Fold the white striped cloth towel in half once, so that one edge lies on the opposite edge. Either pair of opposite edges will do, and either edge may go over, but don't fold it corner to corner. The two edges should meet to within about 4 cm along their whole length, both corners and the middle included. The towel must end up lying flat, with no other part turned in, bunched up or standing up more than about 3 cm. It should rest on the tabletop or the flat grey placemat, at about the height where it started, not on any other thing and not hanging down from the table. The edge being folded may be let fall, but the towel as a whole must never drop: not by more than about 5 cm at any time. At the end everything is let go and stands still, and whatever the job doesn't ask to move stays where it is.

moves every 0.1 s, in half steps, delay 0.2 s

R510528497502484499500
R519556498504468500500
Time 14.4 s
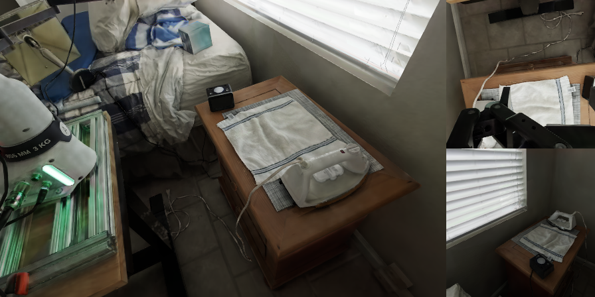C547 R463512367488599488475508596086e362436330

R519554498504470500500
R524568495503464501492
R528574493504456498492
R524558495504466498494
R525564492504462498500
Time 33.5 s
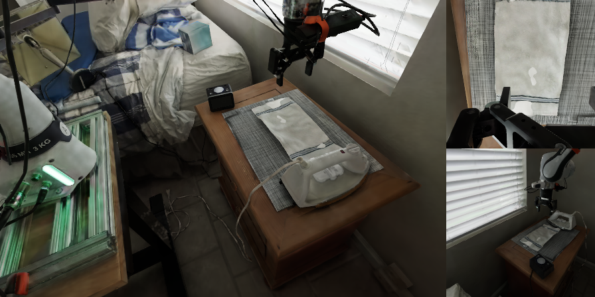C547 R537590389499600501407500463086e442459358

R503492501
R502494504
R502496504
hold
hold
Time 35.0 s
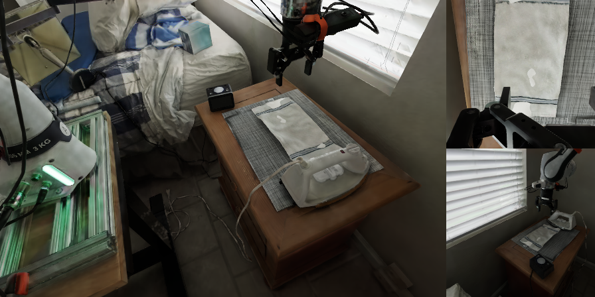C547 R537589389500600500407500462086e442459358

hold
hold
hold
hold
hold
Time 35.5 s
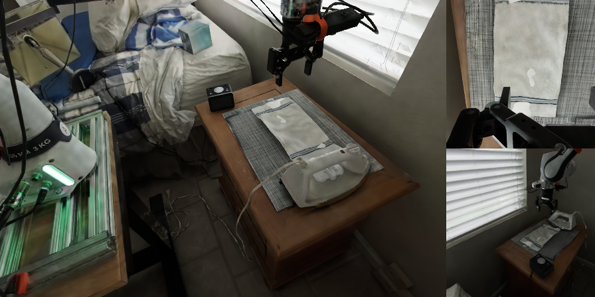C547 R536589389500600500407500462086e442459358

done
